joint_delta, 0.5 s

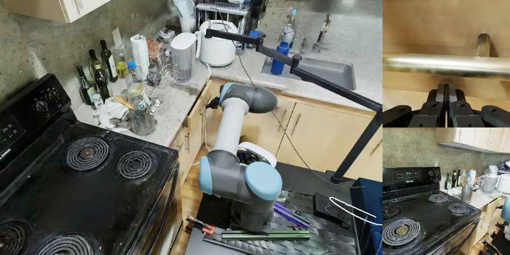R joints -269 -2 39 -108 -34 -102, 785 349 20, -19 83 -53, 98 13 -15, 1. Camera -482 92 1109, 68 20 -71, 28 -96 0

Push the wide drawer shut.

R520517481473513540499
